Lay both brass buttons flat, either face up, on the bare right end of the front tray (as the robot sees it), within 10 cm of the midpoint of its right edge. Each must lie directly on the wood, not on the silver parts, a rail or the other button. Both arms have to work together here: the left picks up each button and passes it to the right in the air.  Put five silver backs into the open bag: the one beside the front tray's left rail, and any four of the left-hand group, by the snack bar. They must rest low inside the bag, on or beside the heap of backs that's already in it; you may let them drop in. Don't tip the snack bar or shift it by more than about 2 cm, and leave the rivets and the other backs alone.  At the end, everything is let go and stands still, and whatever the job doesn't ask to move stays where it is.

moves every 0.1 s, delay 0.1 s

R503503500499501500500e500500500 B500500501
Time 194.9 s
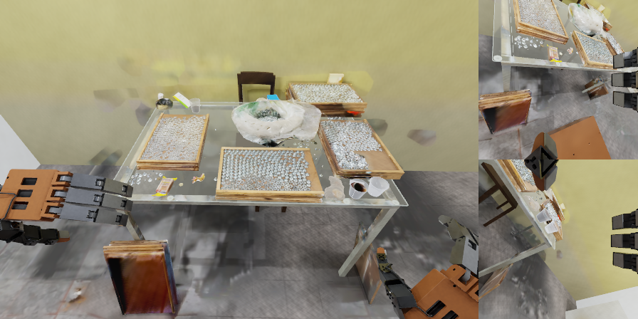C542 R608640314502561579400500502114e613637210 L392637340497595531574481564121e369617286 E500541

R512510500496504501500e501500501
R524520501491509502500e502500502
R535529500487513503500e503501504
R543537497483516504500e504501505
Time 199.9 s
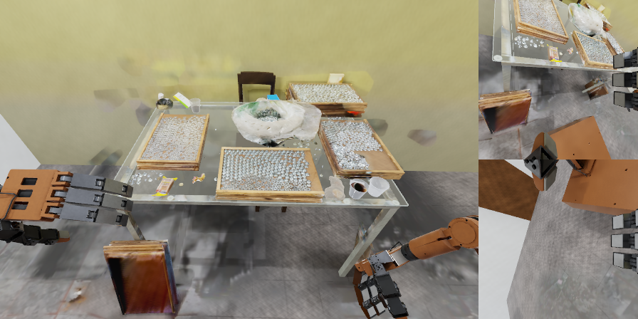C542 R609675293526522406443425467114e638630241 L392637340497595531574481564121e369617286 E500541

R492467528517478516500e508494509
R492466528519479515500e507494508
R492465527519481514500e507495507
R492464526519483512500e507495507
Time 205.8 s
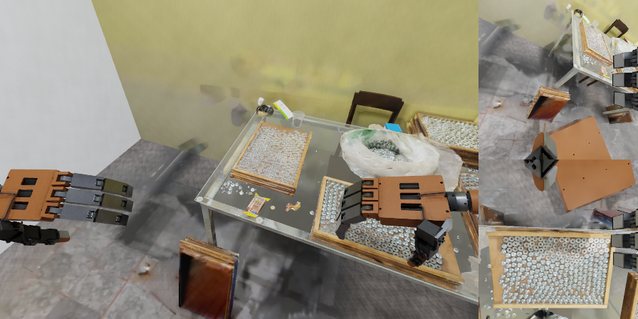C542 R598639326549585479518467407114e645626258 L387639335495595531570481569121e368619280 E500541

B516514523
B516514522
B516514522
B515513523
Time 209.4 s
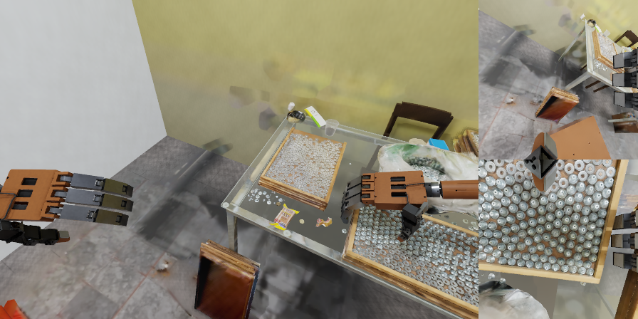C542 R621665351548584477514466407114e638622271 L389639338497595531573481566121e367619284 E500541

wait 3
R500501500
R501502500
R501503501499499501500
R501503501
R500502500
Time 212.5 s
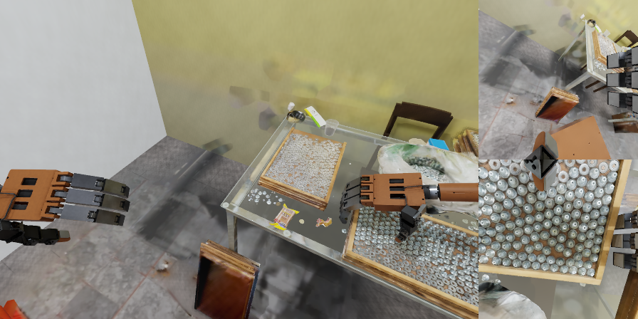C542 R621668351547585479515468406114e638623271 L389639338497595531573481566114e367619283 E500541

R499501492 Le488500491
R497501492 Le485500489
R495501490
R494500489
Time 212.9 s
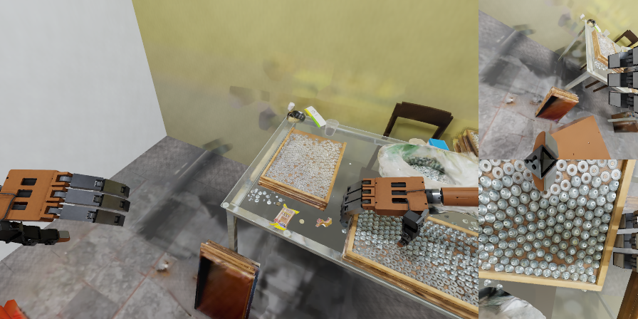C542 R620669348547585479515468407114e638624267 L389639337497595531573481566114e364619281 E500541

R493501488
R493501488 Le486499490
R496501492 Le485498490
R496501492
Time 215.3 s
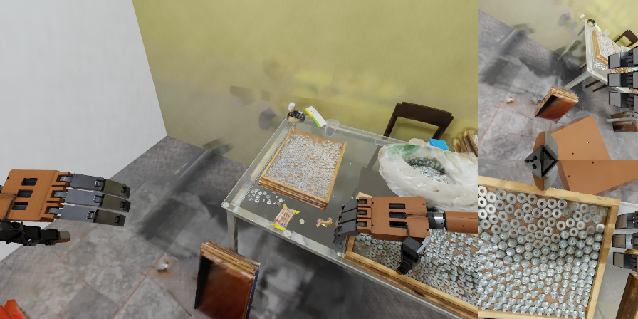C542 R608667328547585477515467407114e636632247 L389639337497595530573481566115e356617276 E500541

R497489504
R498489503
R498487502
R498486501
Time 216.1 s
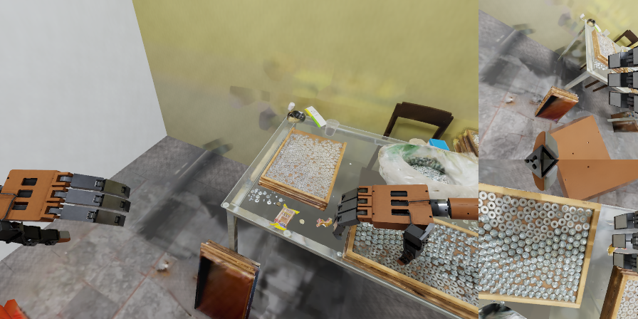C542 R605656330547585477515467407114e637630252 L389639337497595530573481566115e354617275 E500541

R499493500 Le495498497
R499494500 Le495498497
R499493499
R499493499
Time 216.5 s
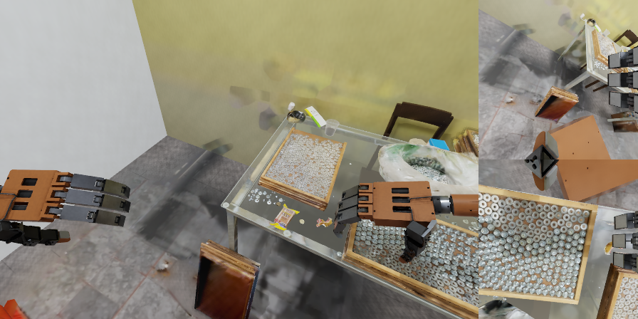C542 R605653330547585477515467407114e637630253 L389639337497595531573481566115e353616274 E500541

R499493499
R499494500
R499495500
R499495499
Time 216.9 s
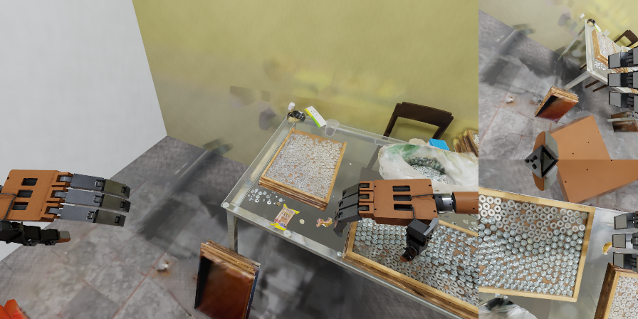C542 R604651329548585477515466407114e638629254 L389639337497595530573481566115e353616274 E500541

R499496499
R499496500
R500496500
R500497500
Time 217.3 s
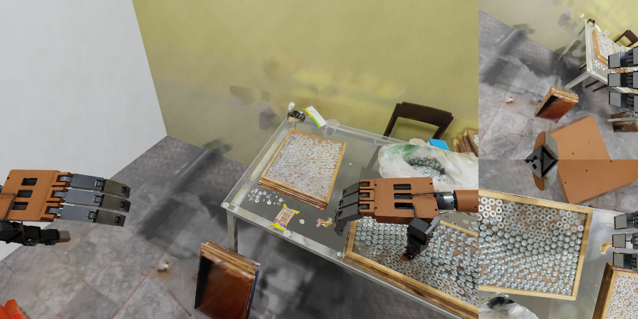C542 R604649329548585477515466407114e638629255 L389639337497595530573481566115e353616274 E500541

R499497499
R499497499
R500498500
R500498500
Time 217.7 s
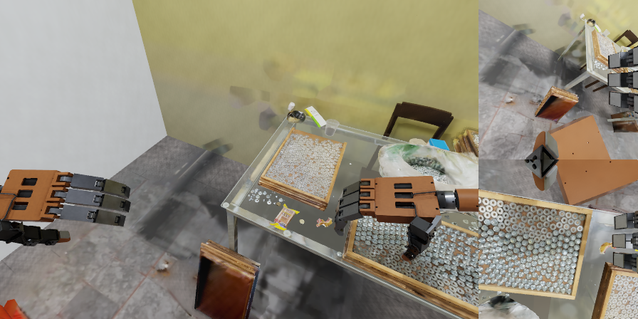C542 R604648329548585477515466407114e638629255 L389639337497595530573481566115e353616274 E500541

R499498500
R500498500 Le496498498
R500497500 Le495498498
R499497499
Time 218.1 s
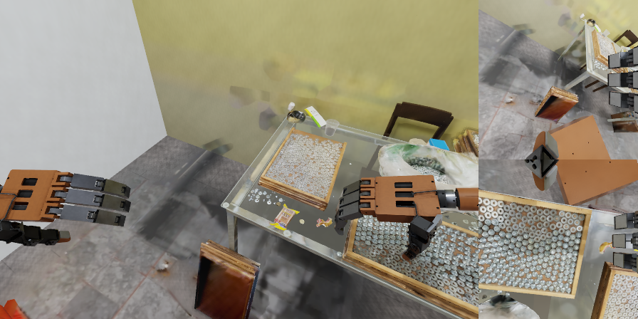C542 R604647329548585477515466407114e638629256 L389639337497595530573481566115e353616274 E500541

R500498500
R500498500
R500498500
R499498500
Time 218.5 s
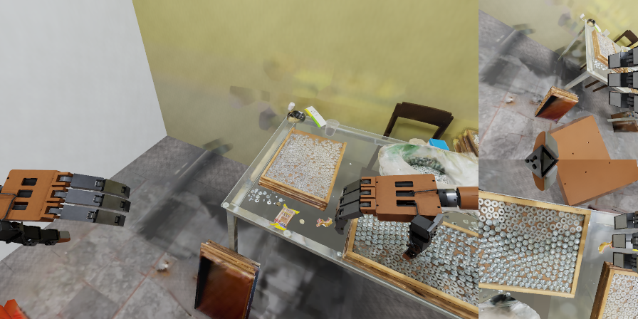C542 R603646329548585477515466407114e638628256 L389639337497595530573481566115e352616274 E500541

R500499500
hold
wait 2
R493503503501500501500e496503499
R474511514503500506500e484509500
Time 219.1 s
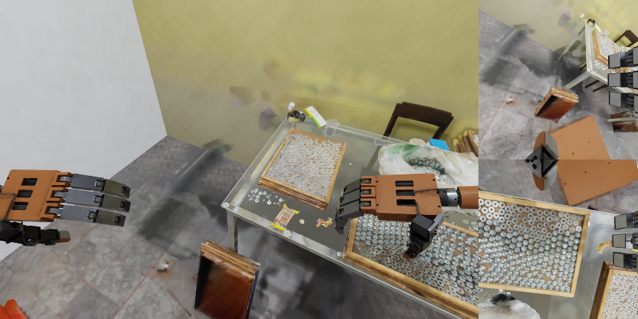C542 R603645329547585477515467407114e637629256 L389639337497595530573481566115e352616274 E500541

R448520527505499513500e467515502
R422529535506499518500e451520503
R402533537506501520500e440520501
R387536534504503519500e431517499
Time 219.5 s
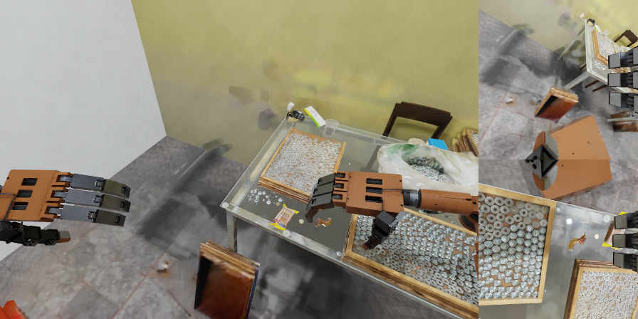C542 R579654342530594486521479404114e622634257 L389639337497595530573481566115e352616274 E500541

R374537524502504518500e423512496
R368535512501504515500e422505492
R370531499499504511500e425498489
R379525488498503507500e432493488
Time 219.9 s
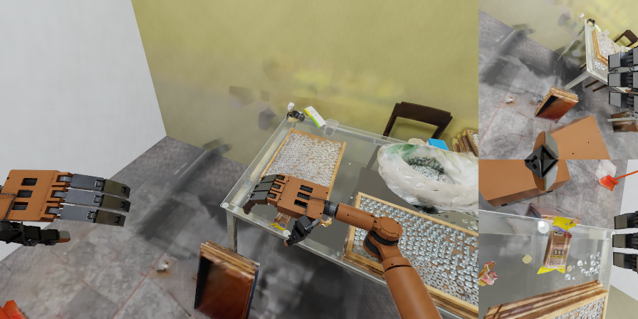C542 R521672351505599489519488402114e589638254 L389639337497595530573481566115e352616274 E500541

R397518481498501504500e443489488
R421510480e457489490
R453505487e475493493
R481501495e491497497
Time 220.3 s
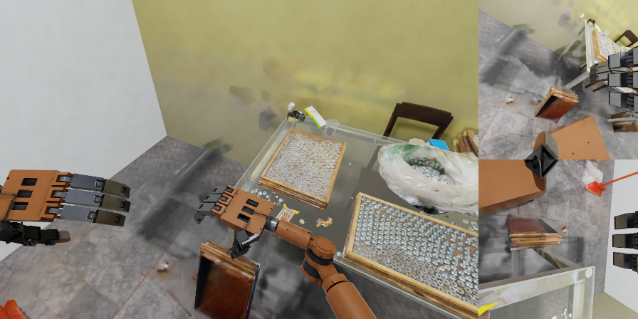C542 R489677345502599487519487403114e571635251 L389639337497595530573481566115e352616274 E500541

R496500499
hold
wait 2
R501506501e499500500
R502519502e499498506
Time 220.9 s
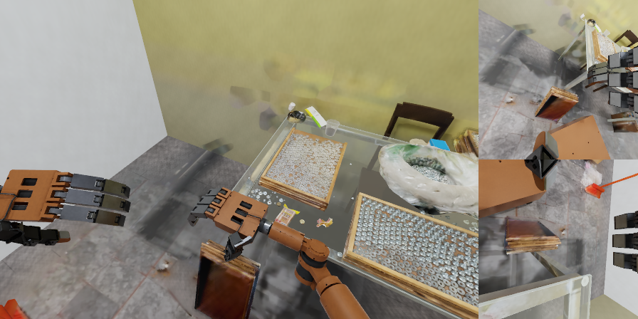C542 R486677344501599487519487403114e569634251 L389639337497595530573481566115e352616274 E500541

R502533503e499497512
R501541502e499495517
R500538500e499495517
R500530499e500495515
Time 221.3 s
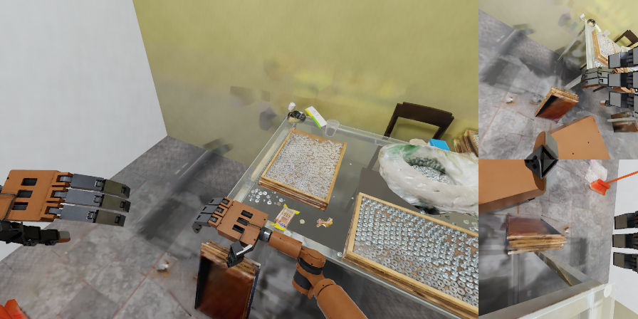C542 R488693345503599487518487403114e569633255 L389639337497595530573481566115e352616274 E500541

R500517499e500497509
R499506499e499499503
hold
hold
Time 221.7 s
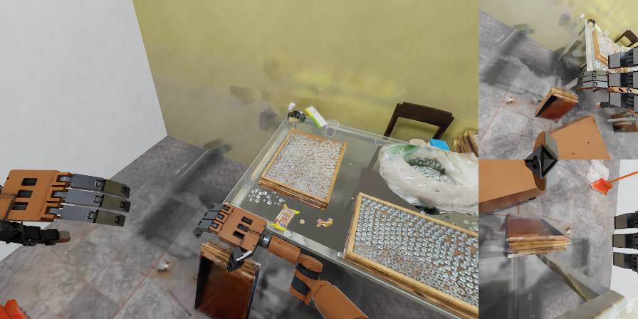C542 R488699344502599487518487403114e568632259 L389639337497595530573481566115e352616274 E500541

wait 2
R500506500
R500512501
R500514501
R500508501500501500500
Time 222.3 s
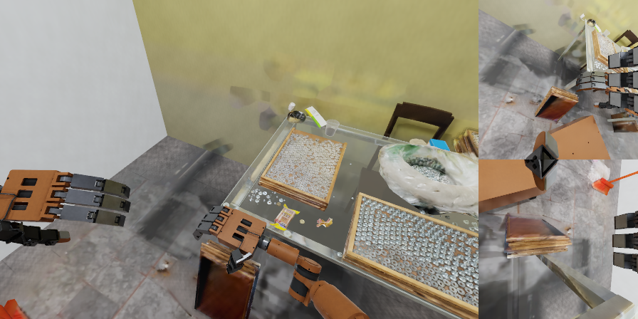C542 R487702344502599487519487403114e568631262 L389639337497595530573481566115e352616274 E500541

R499508500
R499513500
R499514500
R500512501
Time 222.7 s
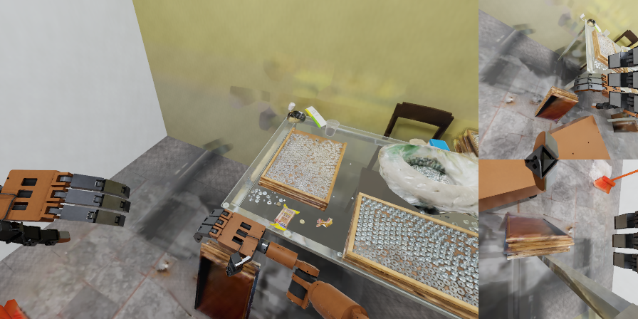C542 R487707344503599487518487402114e569628267 L389639337497595530573481566115e352616274 E500541

R500512502
R500512502
R499511502499501501500e497508504
R499515501e496517495
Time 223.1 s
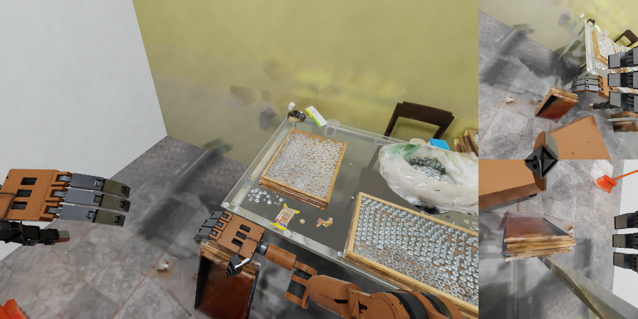C542 R488711345502599488518487402114e571623279 L390638337497595530573481566115e354616273 E500541

R500517500
R499515500
R500514500 L500497500
R500513500 L500496500
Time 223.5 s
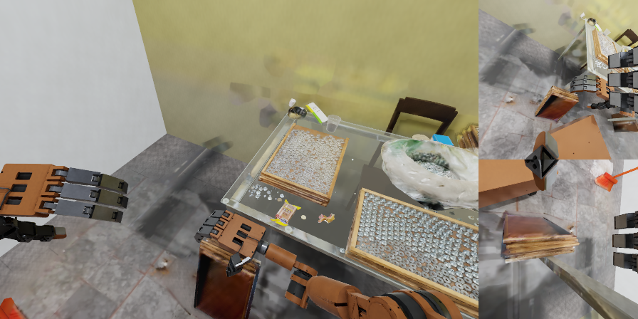C542 R487710345501599487518487402114e570622278 L390633336497595530572481566115e353614273 E500541

R500512500500501500500 L500495500
R500508500 L500495500
R500506502 L500495499
R501507503 L500495499
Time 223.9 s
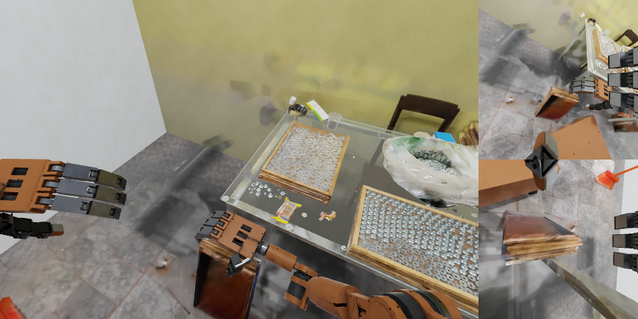C542 R492711348502599487517487402114e574623282 L394630340497595531573481566115e356614277 E500541

R502508503 L500497500
R502507503 L500497500
R501506503 L500497500
R501505503 L500497500
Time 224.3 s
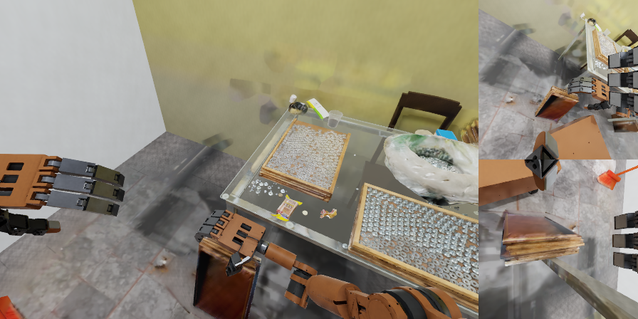C543 R486715345502599487516487402114e567626277 L388631336497595531573481565115e348618274 E500541

R501505503 L500497500
R501505502 L500497500
R501504502e496500501 L500497500
R501503502e496503500 L500497500
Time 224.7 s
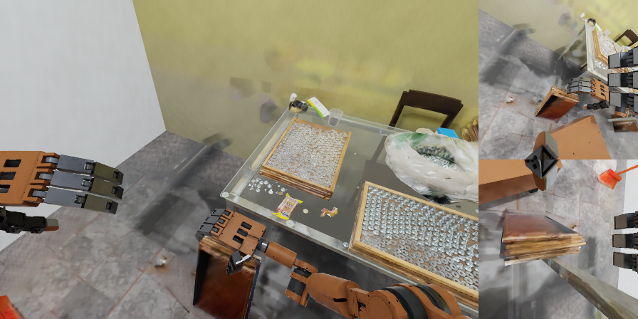C542 R489711348502599487517486402114e570623280 L390625337497595530573481566115e352614275 E500541

R502503504
R501502502
R501501502
R501500502
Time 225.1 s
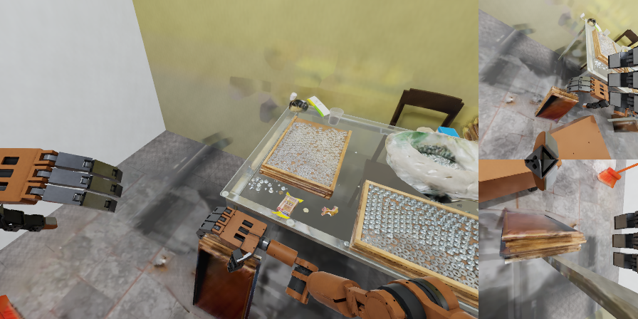C543 R489709350501599487516487402114e570621282 L390623337497595530572481566115e351613275 E500541

R501501502
R501501502
R501501502
R502501502
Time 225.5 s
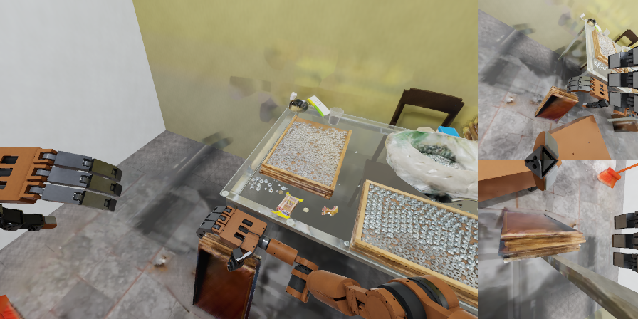C543 R489709350501599487517487402114e570621282 L390622337497595530572481566115e351612275 E500541

R501501502
R501501502
R501501503
R501501503
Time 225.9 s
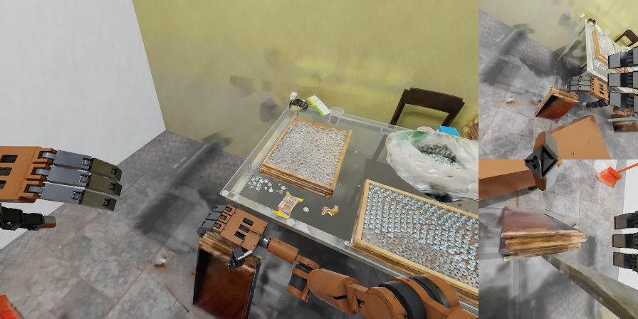C543 R489708351502599487517487402114e570621283 L390621337497595530572481566115e351612275 E500541

R501501502
hold
hold
hold
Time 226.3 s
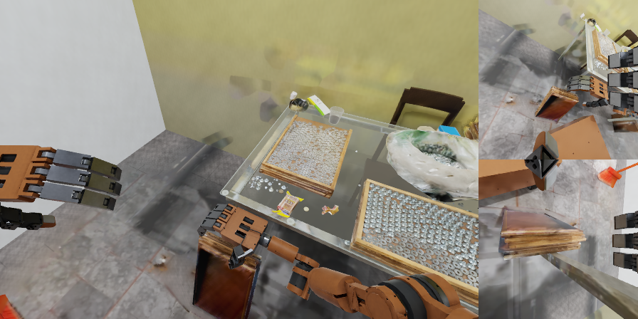C543 R490708352501599487517487402114e570620283 L390621337497595530572481566115e351612276 E500541

hold
R500501501
R501501502
R502501502
R501501503
R500501502
R501501502
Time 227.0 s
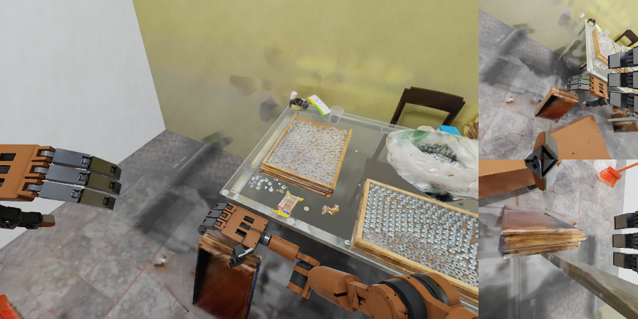C543 R490708353501599487517487402114e570620283 L390620337497595530572481566115e351612276 E500541

R501500502
R501500502
R501500502
R501501502
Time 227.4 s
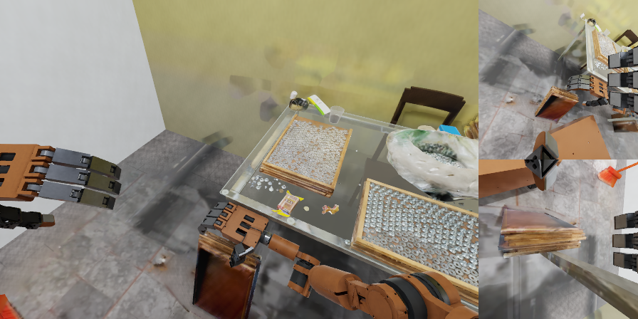C542 R490707353502599487518487402114e571620284 L390620337497595530572481566115e351612276 E500541

R501501503
R500500500
R500500500
hold
R500500500
hold
L500501500e500501500
L502502502501500501500e501501500
L504504505503500502500e501501501
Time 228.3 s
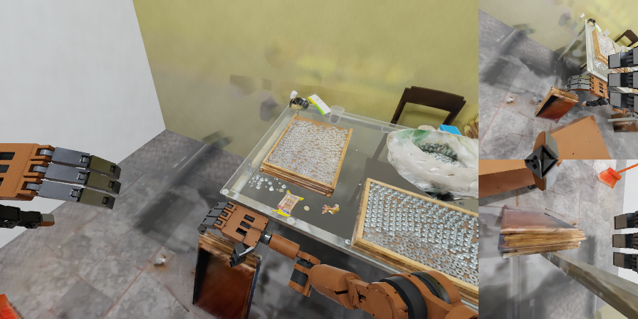C542 R490707353501599487518487403114e571620285 L390619337497595531572481566115e351612276 E500541

L506506509504500502500e502501502
L508507511505500503500e503500503
L510508513506501504500e503500503
L511510515508501505500e504500504
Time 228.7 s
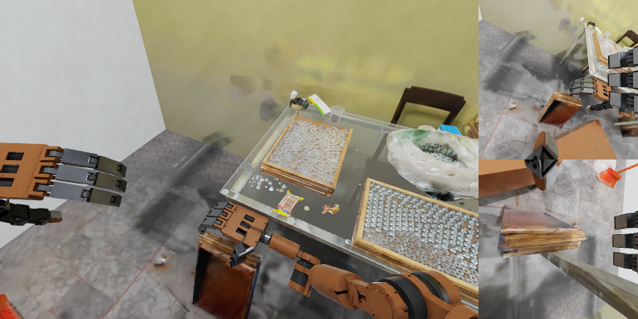C542 R490707353501599487518487403114e571620285 L392621341493593537573479565115e352612277 E500541

L513511518509501506500e505501504
L515512519510502506500e505500505
L517512521512502507500e506500506
L518512522514503508500e507501506
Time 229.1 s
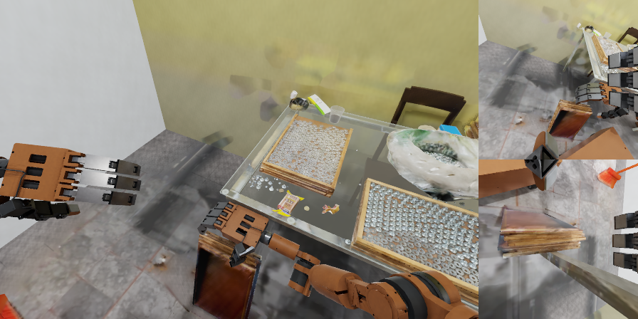C542 R490707353501599487518487403114e571620285 L399626351485583553577476559115e354611279 E500541

L519511524515504508500e507500507
L521511525516505509500e507499508
L523510525518506510500e508499508
L524508525519507510500e508499508
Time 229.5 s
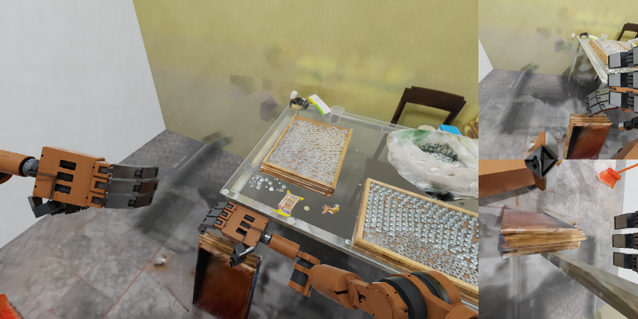C542 R490707353501599487518487403114e571620285 L408631361480565573584473546115e357611282 E500541

L526506526520508510500e508499508
L528503526522509511500e509498508
L530501525524511511500e509498508
L533499523525512511500e509498508
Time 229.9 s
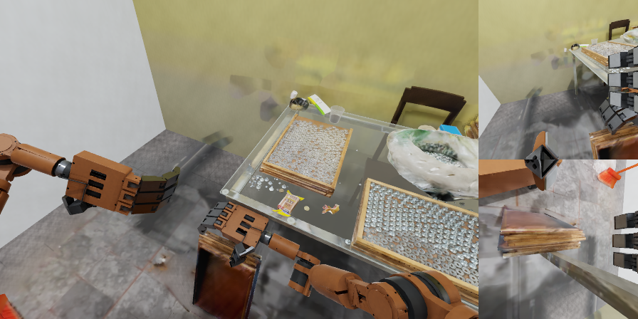C542 R490707353501599487518487403114e571620285 L419632373485534593594475525115e361610286 E500541

L535497521526514512500e509497509
L538494518527516512500e510496510
L540491515527517512500e510496510
L543489511528518513500e510495510
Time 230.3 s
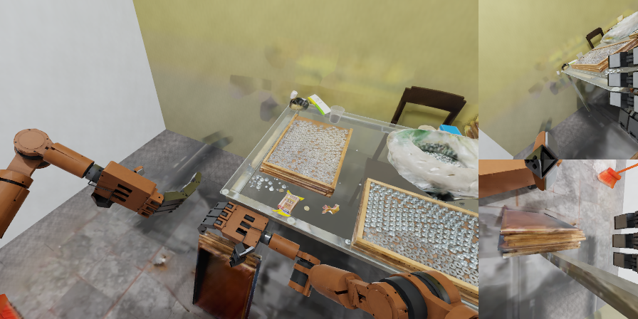C542 R490707353501599487518487403114e571620285 L433630380502499600599486498115e364609289 E500541

L545487507529520513500e510495510
L547487502530522513500e510495510
L548487497530524513500e510494510
L549488491530525514500e510493510
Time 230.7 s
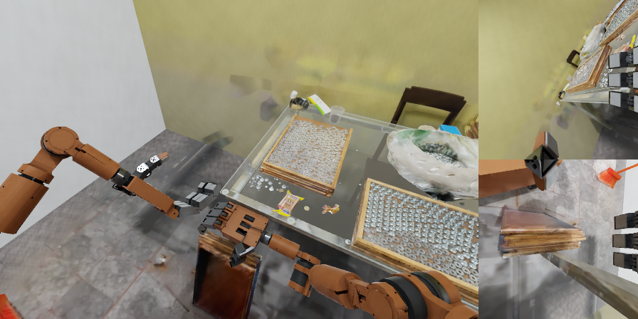C542 R490707353501599487518487403114e571620285 L456624382542457580591517462115e368606294 E500541

L548489486530525514500e509493510
L547491480530527515500e509493509
L545494476530528515500e510492510
L543498473530528516500e509492509
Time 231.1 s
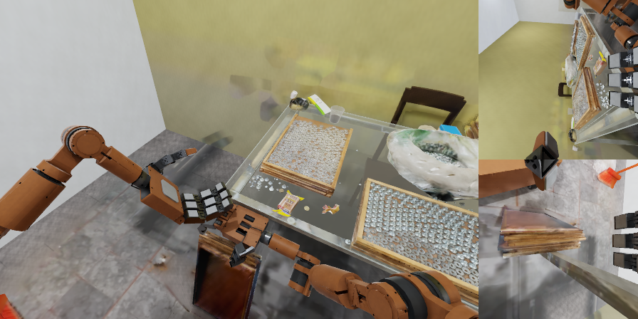C542 R490707353501599487518487403114e571620285 L474620375573444539568551447115e372604297 E500541

L539502470530528516500e509491509
L534504468529529517500e509491509
L529508467528529518500e510491509
L525511468528529518500e509491509
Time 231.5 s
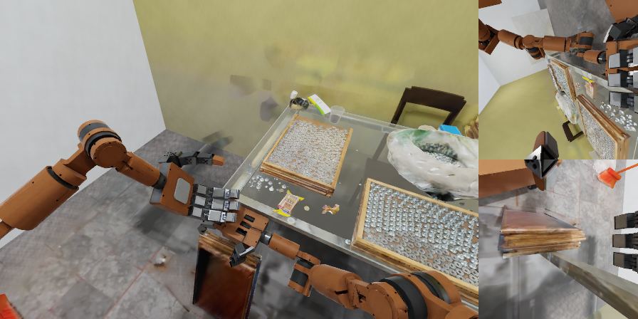C542 R490707353501599487518487403114e571620285 L490621362590461480527585455115e376600301 E500541

L520514470528528518500e508490508
L515516473527527518500e507490508
L510516475526527518500e508490507
L506516479526526518500e507491507
